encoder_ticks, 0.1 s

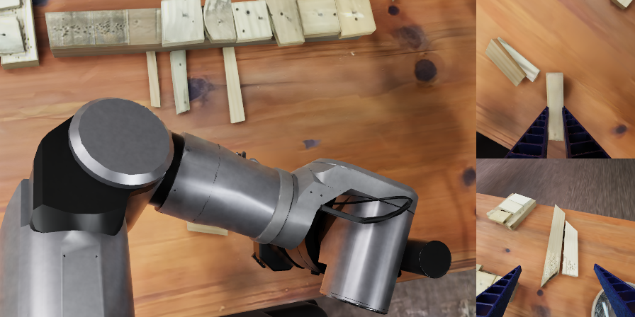R joints -22 -39 -9 -104 -46 68 -97, 533 -321 189, 76 21 -61, 27 -96 1, 103. L joints -76 14 -91 -107 57 89 -65, 194 -26 21, 16 13 -98, 62 -78 0, 20. Camera 186 162 844, 12 -18 -98, -15 -97 16
1795,1606,1942,867,1523,2824,946,103,1178,2206,1017,835,2698,3063,1314,20

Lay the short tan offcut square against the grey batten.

1795,1606,1942,867,1523,2824,946,103,1148,2246,1050,790,2726,3077,1346,0
